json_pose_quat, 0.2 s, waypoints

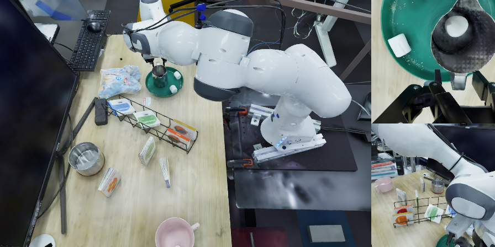R 521 -328 75, 0 -1 -100, 98 18 0, 46. Camera 367 506 972, 2 -50 -87, -100 -3 0
{"arm": {"position": [0.521, -0.328, 0.075], "rotation": [0.004, 0.639, 0.769, -0.003], "gripper": 0.046}}

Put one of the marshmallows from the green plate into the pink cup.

{"arm": {"position": [0.522, -0.326, 0.096], "rotation": [-0.001, 0.636, 0.772, -0.002], "gripper": 0.047}}
